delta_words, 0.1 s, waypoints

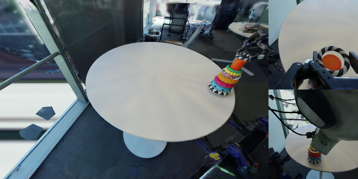R 483 247 443, -81 57 -14, -17 0 99, 61. Camera 462, 0 72 69, 100 0 0

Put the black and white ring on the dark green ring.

R left 1 down 8 away 3 tipaway 0 close 10
